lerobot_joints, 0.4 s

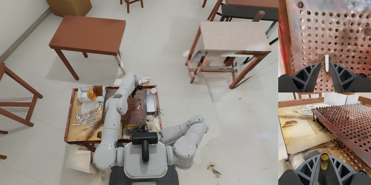R joints -33 -52 -35 -120 54 -5 -41, 246 90 59, 46 76 -46, 86 -51 0, 11. L joints 173 99 -109 -35 -78 17 -60, 563 73 96, 3 2 -100, -100 2 -3, 25. Camera -95 13 1379, 46 1 -89, -3 -100 -2
{"right_j1.pos": -32.6, "right_j2.pos": -51.6, "right_j3.pos": -34.9, "right_j4.pos": -120.3, "right_j5.pos": 53.5, "right_j6.pos": -5.0, "right_j7.pos": -40.9, "right_grip.pos": 13, "left_j1.pos": 173.0, "left_j2.pos": 98.7, "left_j3.pos": -108.6, "left_j4.pos": -35.1, "left_j5.pos": -78.4, "left_j6.pos": 17.0, "left_j7.pos": -60.2, "left_grip.pos": 28}

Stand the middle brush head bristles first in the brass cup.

{"right_j1.pos": -32.6, "right_j2.pos": -51.6, "right_j3.pos": -34.9, "right_j4.pos": -120.3, "right_j5.pos": 53.5, "right_j6.pos": -5.0, "right_j7.pos": -40.9, "right_grip.pos": 0, "left_j1.pos": 174.9, "left_j2.pos": 98.2, "left_j3.pos": -109.0, "left_j4.pos": -37.1, "left_j5.pos": -78.9, "left_j6.pos": 18.0, "left_j7.pos": -55.6, "left_grip.pos": 27}
